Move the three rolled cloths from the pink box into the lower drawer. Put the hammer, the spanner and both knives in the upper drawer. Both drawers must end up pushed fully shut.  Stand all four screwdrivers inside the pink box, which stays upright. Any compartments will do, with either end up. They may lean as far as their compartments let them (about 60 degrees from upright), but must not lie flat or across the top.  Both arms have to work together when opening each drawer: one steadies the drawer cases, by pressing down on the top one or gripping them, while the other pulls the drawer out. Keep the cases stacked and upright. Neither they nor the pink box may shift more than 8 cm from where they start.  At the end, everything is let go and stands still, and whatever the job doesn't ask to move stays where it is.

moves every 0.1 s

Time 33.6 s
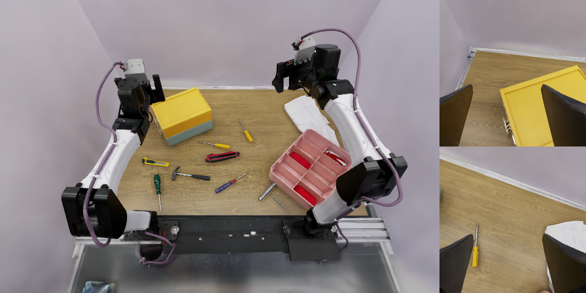C560 R561634401468539586593494537086 L431638393483514598599503517086

R485501502502499502500 L500511494501504497500
R470502505503499504500 L500522487502508494500
R457506505503497505500 L498532480501510493460
R451506506504497505500 L493524477503510492460
R454506507504497505500 L493512478507510492460
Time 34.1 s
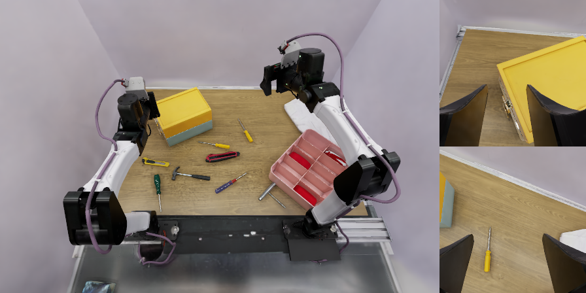C560 R548638401462538584591496542086 L430655387491523597600499510045

R470503507504500504500 L498498486509508494476
R471502507503500505460 L497502486508507494482
R469503506503500505460 L495506486506506495493
R461505505503498505469 L489515481505504495500
R465505503503498504500 L491510484505503496500
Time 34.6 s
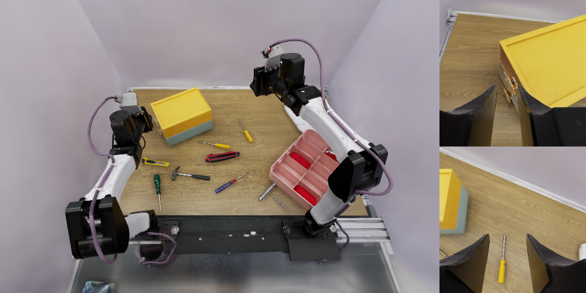C560 R534642402458536583589498546045 L426665379497524597600492505025

R465507503503498503500 L494507488505502496500
R465506504503499504500 L494506491505501496500
R459506505503498504500 L491510490505500496500
R467505504502498504500 L492506492504500497500
R466504504503498504500 L495503496505500497500
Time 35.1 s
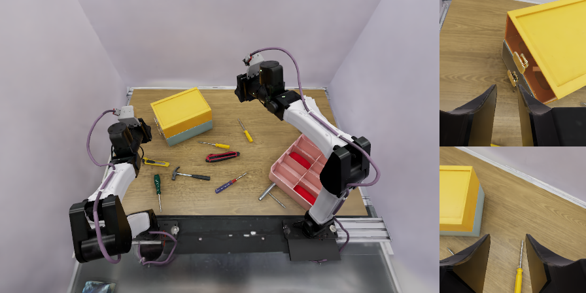C560 R520649401453537580586500551044 L423675374499527596599487505025

R466498505504499504500 L498499499506500498500
R458497505505498505500 L498504499505499497500
R464494504504498504500 L497504499504499498500
R463491505505498505500 L497506501503498498500
R464486507506498506500 L497507503503498498500
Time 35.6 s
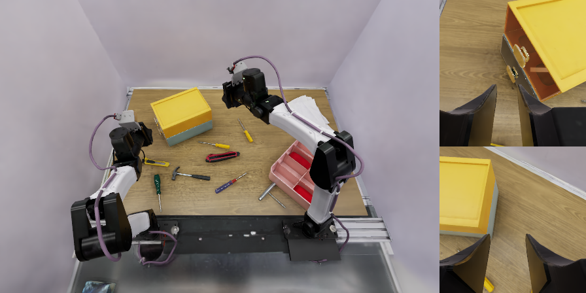C560 R508656400449539577583500555044 L424678373499527596599485505025

R457484508507498506500 L498511503503497497500
R464484506506498506500 L497508503503497498500
R462488505505498505500 L498507504503497498500
R462488505505498505500 L499505506504496498500
R456488507506498505500 L500508507503495498500
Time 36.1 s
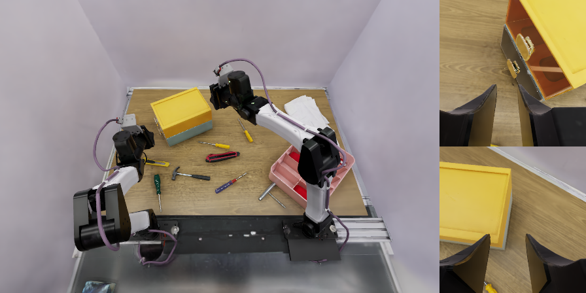C560 R494659401445536575581500559044 L424685373498529596598482507025

R464487504505498505500 L498507505503495499500
R462489502505497505500 L500506506503496499500
R462487504505497506500 L500505507504495499500
R455486506506497506500 L502509508503495499500
R463486505505497506500 L502506507503496499500
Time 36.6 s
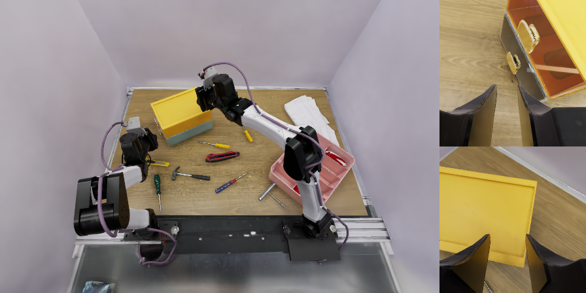C560 R479663402440534572577500564044 L425692374497531595598481510025

R461490502505496505500 L503510506502497500500
R461491502505496505500 L504513505501497500500
R460488504506496506500 L507517505499498500500
R462492503507495506500 L504511503
R467494502507494507500 L500499504502497500500
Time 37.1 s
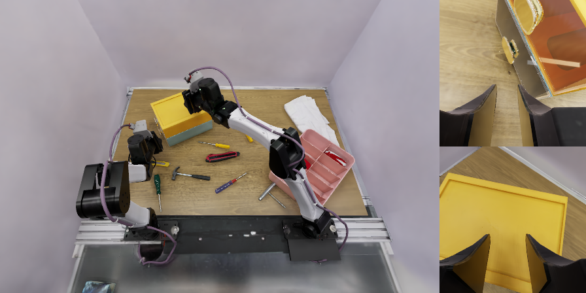C560 R466667402435531570573500568044 L428700374497536593598481511025

R478501504507496507500 L497492504505497500500
R486503505507497506500 L497492504505497500500
R491498503506498506500 L498492503504498500500
R493503500505498504500 L498494503503498500500
R494507500503498503500 L498495502
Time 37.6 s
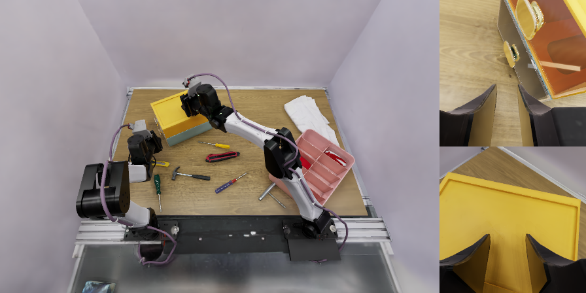C560 R463672403434527570572500569044 L428699375495534594597481512025

R494508499503498502500 L499496502
R494507499502498502500 L499498501
R495507499502498501500
R495508499
R496508498
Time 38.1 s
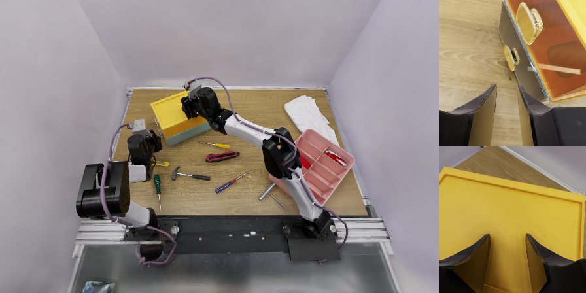C560 R463674403433525570572500569044 L427698375494532595597481512025

R496510498501498500500
R496513497
R497513497
R497514497499498498500
R497513497498498498500
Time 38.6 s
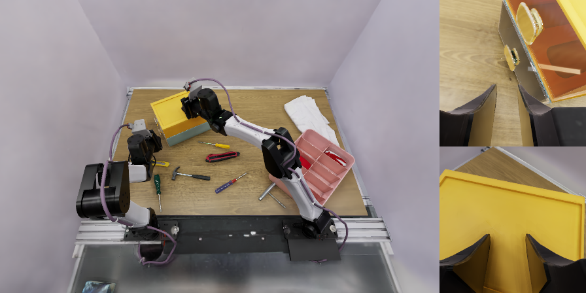C560 R463674403433523570572500569044 L427698375494532595597481512025

R497513496498498498500
R497513496498498498500
R497513496498498498500
R497513496498498498500
R498513496498498498500
R498513496498498498500
R499513496498499497500
R500513497497499497500
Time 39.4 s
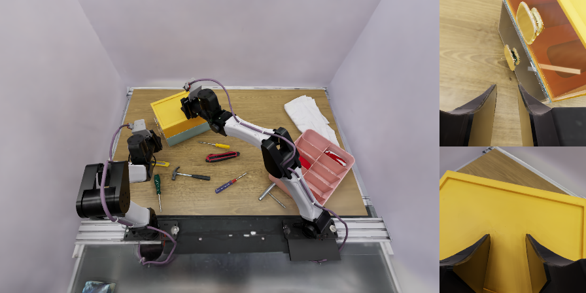C560 R462674403432522570572500570044 L427698375494532595597481512025

R500512497497499497500
R500512497497499497500
R500512497497499497500
R500512497497499497500
R500511497498499497500
R500510497498499498500
R500510497498499498500
R500510498
R500510498498500498500
R500509498
R500509498
R500509498
R500509498
R500510498
R500509498
R500509498 L506502507502499500500
R500510498 L511504514504498500500
R500510498 L519512517502500500500
R500509498 L521511519502500500500
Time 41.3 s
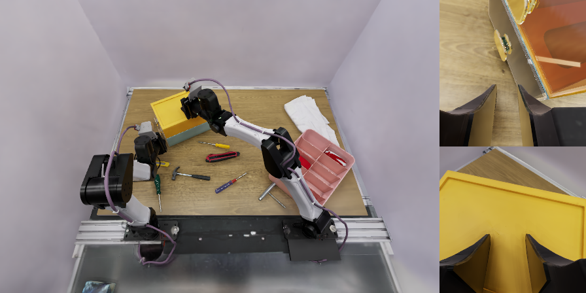C560 R462674403432522570572500570044 L433706375497538592598482511025

R500509498 L510498522505500500500
R500510498 L500486526508499500500
R500510498 L494477529510499499500
R500509498 L494476530510500499500
R501509498 L493475532510501499500
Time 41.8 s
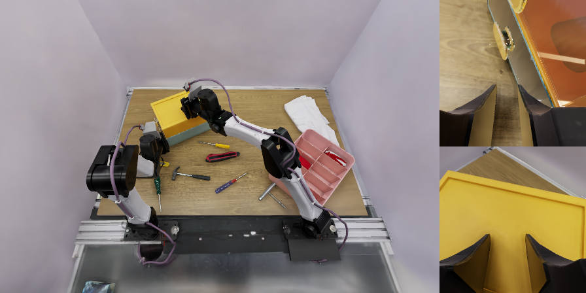C560 R462674403432522570571500570044 L433710379495540591598483513024

R501509498 L492475532510501499500
R501510498498500498500 L495476527509501499500
R500509498498500498500 L498478521508502499500
R501509498498500498500 L500480516508502499500
R501509498498500498500 L501480515508502499500
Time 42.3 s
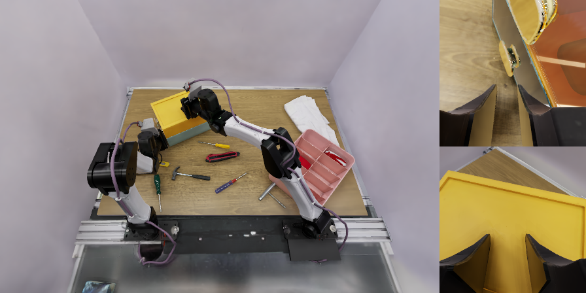C560 R462674403432522570571500570044 L431709382494539592598483514024

R501509498498500498500 L501480515508502499487
R501509498498500498500 L501480515508502499487
R501509498 L500481514507501499490
R501510498498500498500 L499488508505500500500
R501509498498500498500 L500492505503500500500
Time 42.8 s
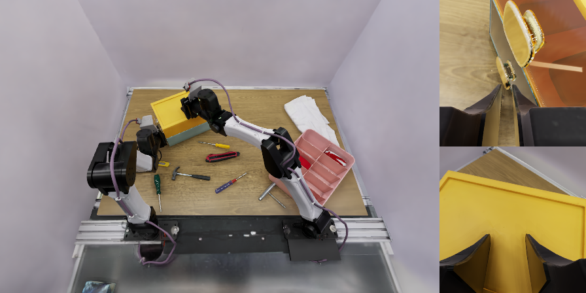C560 R462674403432522570571500570044 L431705385496534594598481511011

R501509498498500498500 L501495503
R501510498498500498500 L501495503
R501509498 L490495497502497500500
R501509498498500498500 L479495491502494500500
R501509498498500498500 L468496485502491500500
R501509498498500498500 L461500477499488500500
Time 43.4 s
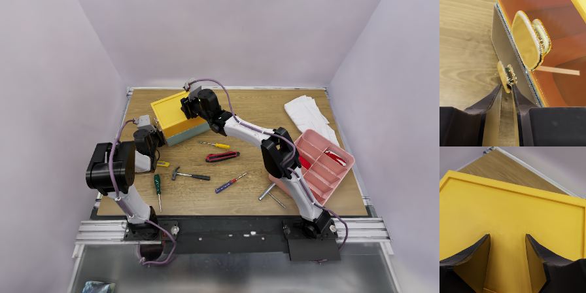C560 R462674403432522570571500570044 L428704385495531595597479512011

R501509498498500498500 L456501473499487501500
R501509498498500498500 L456501472498489502500
R501509498498500498500 L458501472499492502500
R501509498498500498500 L460501472499495502500
R502509498497500497500 L461501472499497503500
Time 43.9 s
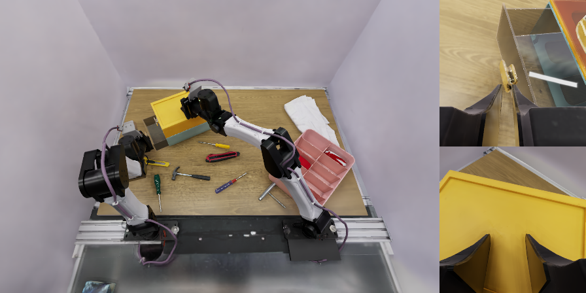C560 R462674403431521570571500570044 L413704378488532594595477520011

R502509498497500498500 L462501472498499504500
R501509498498500498500 L463501472498500504500
R502509498498500498500 L464502472498500504500
R502509498497500497500 L465502472498500504500
R502509498497500497500 L466503472497500504500
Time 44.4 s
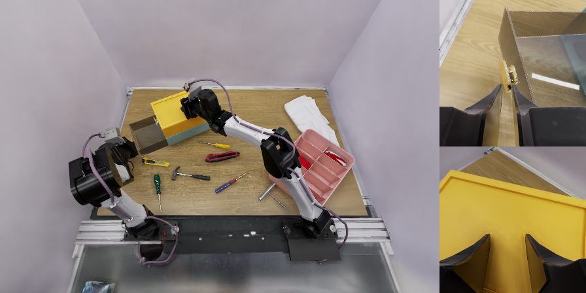C560 R461674403431521569571500570044 L398703371486531594595476522011

R502509498497500497500 L467502474497499504507
R502509498498500497500 L468502476497498504507
R502509498498501498500 L478504480497499503505
R502509498498500498500 L486506484497500503500
R502509498497500497500 L497512481496500502500
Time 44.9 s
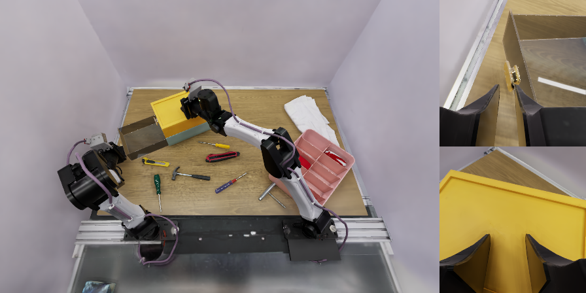C560 R461674403431521569571500570044 L387702365482529594595478525018

R502509498497500497500 L504517477495500501500
R502509498498500497500 L509517473493499498500
R502509498498500497500 L513517469490499495500
R502509498497500497500 L511497475492499497500
R502509498497500497500 L508479481496499500500
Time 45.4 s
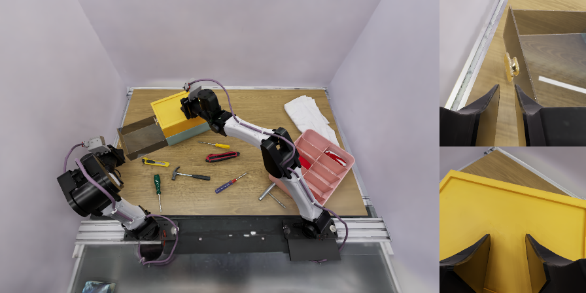C560 R461674403431521569571500570044 L387699360481527594595480525018

R502509498498500498500 L507488484495499500500
R502509498498500498500 L507505485493499497500
R502509498498500497500 L506523486490499495500
R502509498497500497500 L505526487490499494500
R502509498497501497500 L504522488492499496500
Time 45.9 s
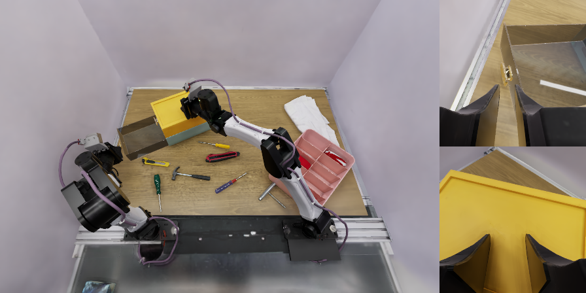C560 R461674403431521569571500570044 L388693359481526595595481524018

R502509498498500497500 L504521489492499496500
R502509498498500498500 L504519490493499497500
R502509498497500497500 L505516492494500497500
R502509498497501497500 L503512493496499498500
R502509498498500497500 L502509495497499498500
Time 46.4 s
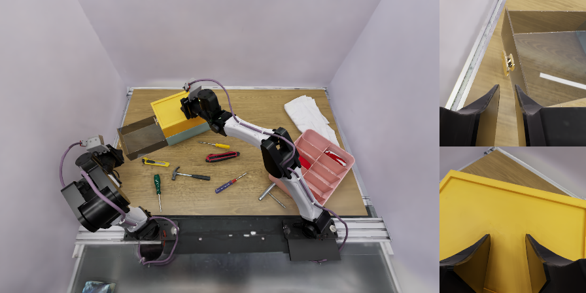C560 R461674403431521569571500570044 L389697357482532593595480525018

R502509498498500497500 L501504497
R502509498497501497500
R502509498497500498500
R502509498497500497500 L498498500
R502509498498501497500 L498498500
R502509498498501497500 L499497500
R502509498498500497500 L499497501
R502509498497500498500 L500497501
R502509498497501497500 L500497501
R502509498498500497500 L500497501
R502509498498500497500 L500497501
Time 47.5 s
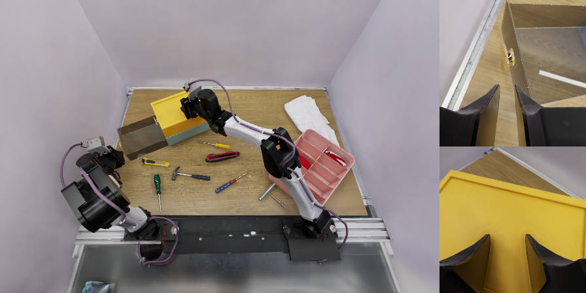C560 R461674403431521569571500570044 L389698356482533593594480526018

R502509498498501498500 L500498501
R502509498497501498500
R502509498497500497500
R502509498498500497500
R503500497496500496500 L505493493497500496500
R504492496495501495500 L509487486493500492500
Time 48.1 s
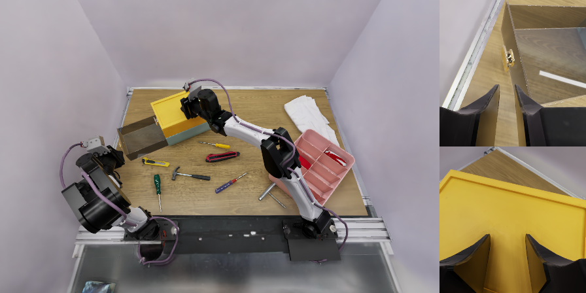C560 R462674403431523569571500571044 L390697356482533592594479526018

R504484496496501496500 L509480484488495495500
R504477497497501497500 L504477486485490498500
R503471499 L513479494482486500513
R503465500 L524485498479485501513
R502464502503501503500 L522495496481487499509
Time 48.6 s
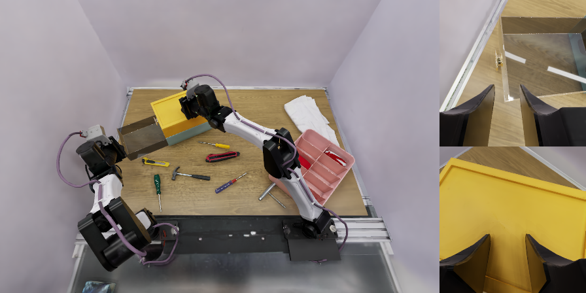C560 R462675401433532566570500571044 L394685355474540588593486535030

R501459504504502505500 L519495495482486499500
R501454506506502506500 L517493495483485500500
R500452506506502506500 L519490498485487501500
R500448508507502507500 L525481503488490502500
R500444509508503508500 L522480502489489502500
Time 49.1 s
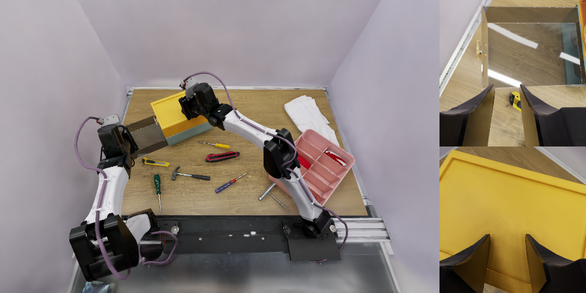C560 R463675400434539564569500572044 L407679357466553577590496543030

R500441509509503509500 L522479503489490501500
R499441510509503510500 L518486503491492501500
R499437511511503511500 L512493502492493500500
R498434513512503512500 L509497501493495500500
R497431513513503513500 L510495505495497500500
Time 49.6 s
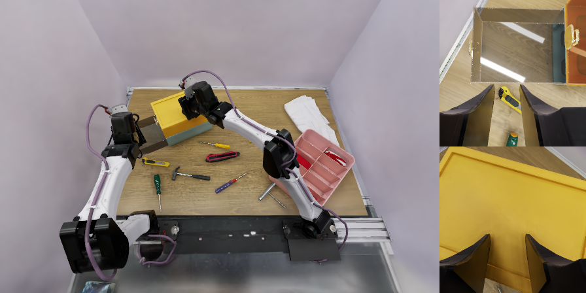C560 R463675399435542563569500572044 L415673359462557573588500547030

R497429514513503514500 L511491507497498500500
R497429514514503514500 L507493506
R497429514514503515500 L502496503498498500500
R497429515514504515500 L499498501498497500500
R497430515514504515500 L499499501497498500500
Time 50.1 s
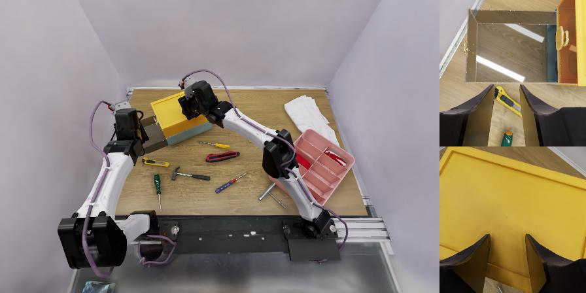C560 R463675398435544562569500572044 L417672361462557573589500546030

R496429515514503515500 L499499501497498500500
R496429515514504515500 L500498501498498500500
R496429515515503515500 L502496503
R496432515515503515500 L505495504
R497441513513503514500 L507495505499501500500
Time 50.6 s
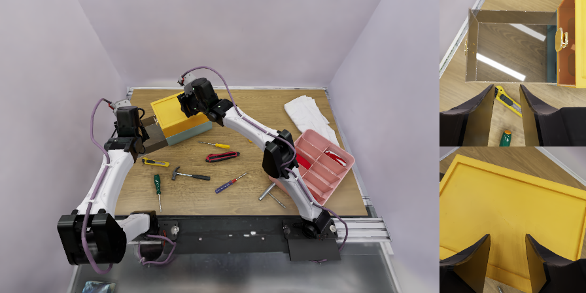C560 R463671399434541563569500572044 L418671362461558571588501547030

R498443512512503513500 L507495505
R498442513513503513500 L506496504
R497441513513503513500 L506496504500501500500
R498443512512503513500 L504498503
R498445512512503512500 L502499501
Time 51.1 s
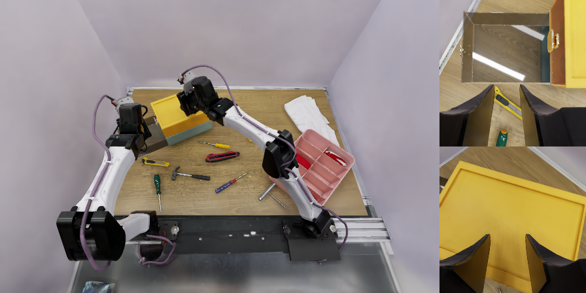C560 R462668399433539564569500572044 L420669363462559572589501546030

R499450511511503512500
R499451511511503511500
R499452511511503511500
R499453510510503511500
R499455510510503510500
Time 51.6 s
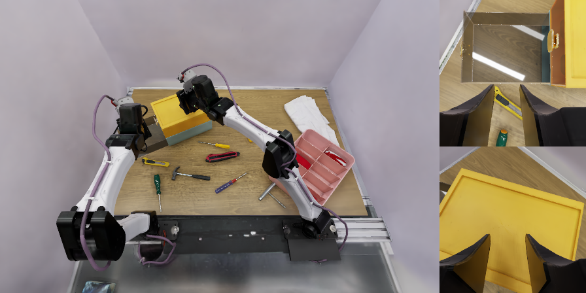C560 R462665400433536565569499572044 L420669363462559572589501546030

R499460507509502509500
R499467504507501507500
R500476502505501505500
R499490501502500503500
R499503501
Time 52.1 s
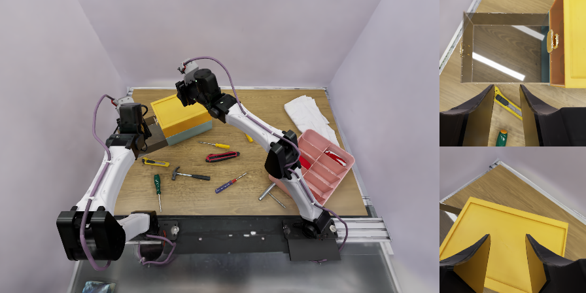C560 R461652402431523569571499571044 L420669363462559572589501546030

R499513500
R499515500497500497500
R499514500498500497500
R500514500498500497500
R500514500498500497500
R500514500498500498500
R500514500498500498500
R500513500498500498500
R500513500498500498500
R512516494496499496500
R524518488494498494500
R536516482492498492500
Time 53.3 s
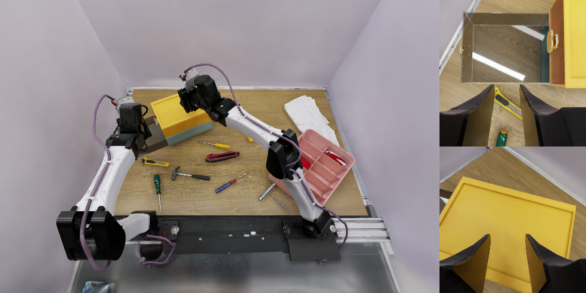C560 R465666399434535566571500571044 L420669363462559572589501546030

R544488482496498496500
R544465483499497499500
R543461482501497500500
R541471480500496498500
R542488477497496495500
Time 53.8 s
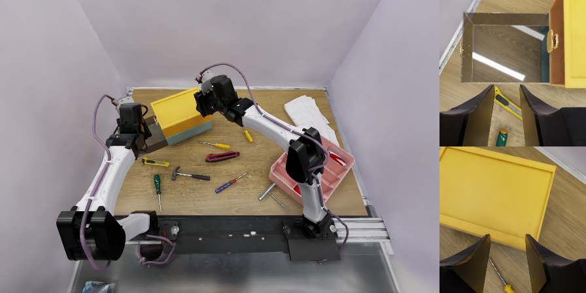C560 R482664393437544564572500570044 L420669363462559572589501546030

R533495481497496495500
R534497482496496495484
R536496481496496495484
R541495477496496494489
R534490481498496496500
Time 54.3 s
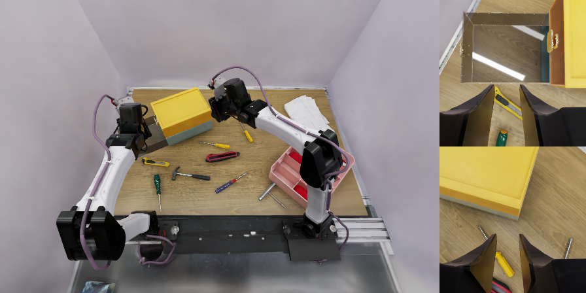C560 R496669387442555560572500570028 L420669363462559572589501546030

R534489480498496496500
R534492480497495496500
R540499476495495494500
R534498480496496495500
R534498480496496496500
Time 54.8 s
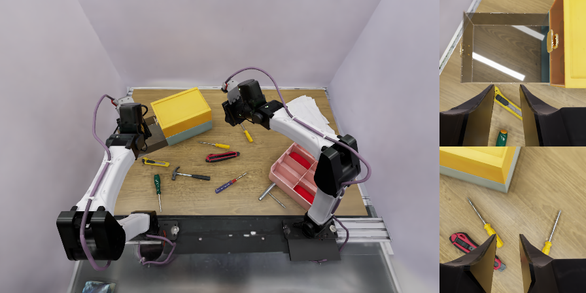C560 R510670382446562557572499570028 L420669363462559572589501546030

R534498478496495496500
R540501475495495495500
R533498479496495496500
R532498479496495496500
R532500478496494495500
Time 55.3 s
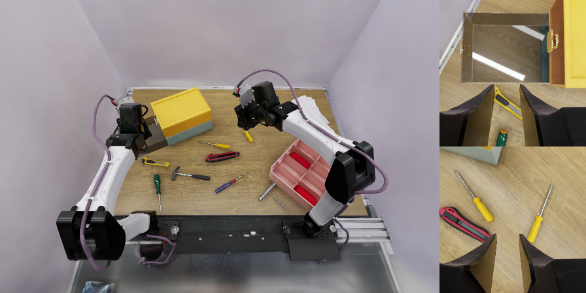C560 R523672376450569552571498570028 L420669363462559572589501546030

R539504474494494494500
R532502478495495496500
R533501478495495496500
R533502476495494496500
R538504473494494495500
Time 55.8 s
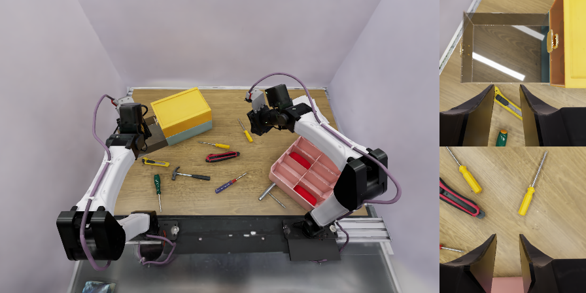C560 R537675371455576547571498571028 L420669363462559572589501546030

R531502477495495496500
R530501477495494497500
R531503475494494497500
R538506472493494496500
R530504476494494497500
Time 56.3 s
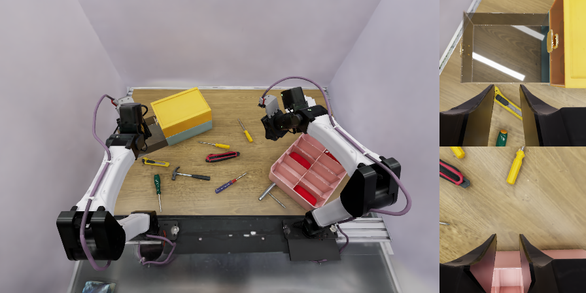C560 R552677365461581542571497571028 L420669363462559572589501546030

R529503476494494497500
R530504475494493497500
R537506472493494496500
R529504476494494497500
R528504476494494497500
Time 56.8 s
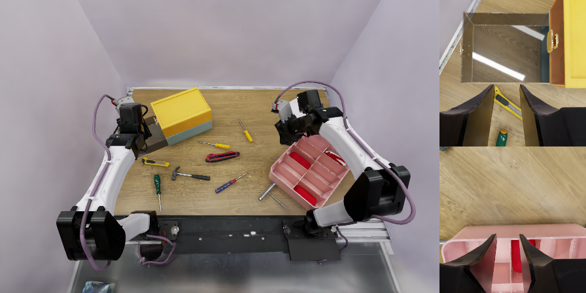C560 R565679360466586537570497571028 L420669363462559572589501546030

R529505476494494498500
R536508473493495497500
R527505477494495498500
R523505479495495498500
R520505482496495499500
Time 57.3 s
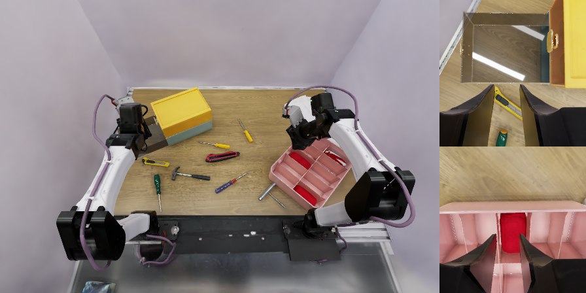C560 R577681355471590533570496572028 L420669363462559572589501546030

R522506483496497499500
R521505484496498499500
R515504486496498499500
R509505486496497499500
R507507486495498499500
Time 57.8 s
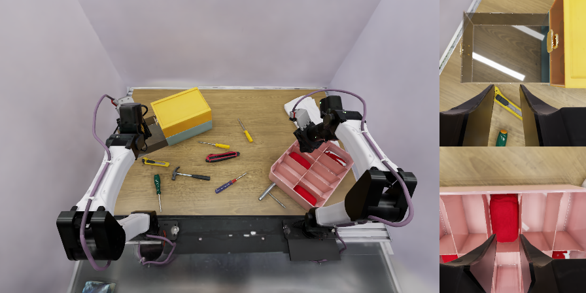C560 R585683353474592531570496571028 L420669363462559572589501546030

R506508486495499499500
R506508487495499499500
R506509487495499499500
R506509488494500499500
R505509489495500500500
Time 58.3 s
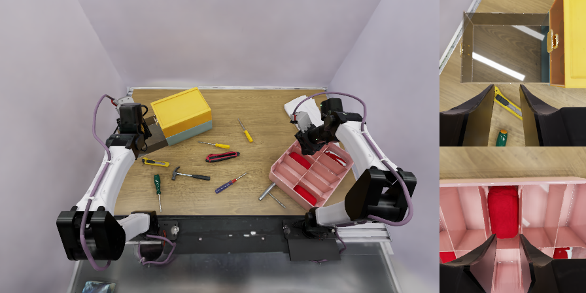C560 R587686351476593528570496571028 L420669363462559572589501546030

R503507490495499500500
R502506490495499501500
R501505492496498501500
R500505492496498501500
R500505492496498501500
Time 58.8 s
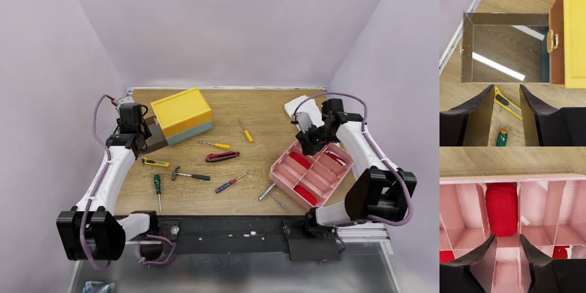C560 R588686351477593528571496571028 L420669363462559572589501546030

R499505491496499501500
R499505492496499501500
R499504493497499501500
R499502496
R498500498
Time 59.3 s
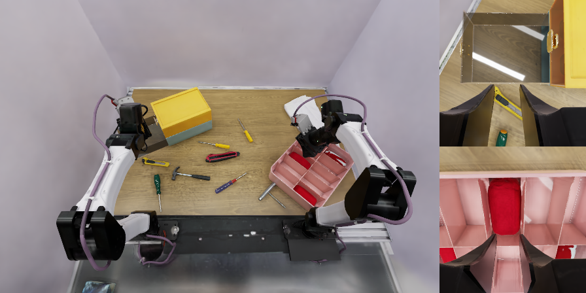C560 R589687349477594525570498572028 L420669363462559572589501546030

R498499500
R498499501
R498499501
R498499501
R498499501
R498499501
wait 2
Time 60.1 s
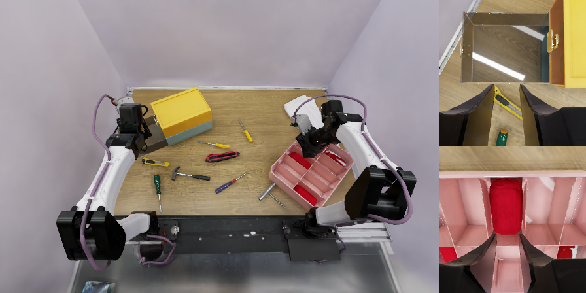C560 R588687349476594525570499572028 L420669363462559572589501546030

hold
R499507504502501500500
R499514506504501500500
R498522505503501500500
R499525506504501500500
R499524508504501500500
R499524508504501500500
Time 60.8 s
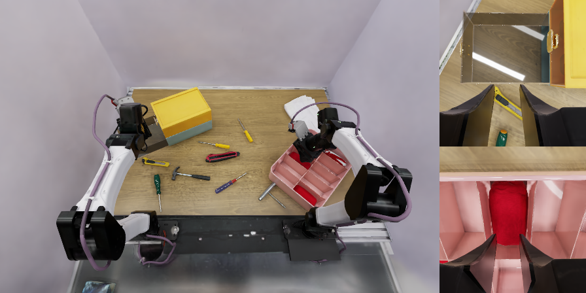C560 R588696347476594524570499572028 L420669363462559572589501546030

R499519509503501500500
R499516508
R499513508
R499513506
R499512503501501500500
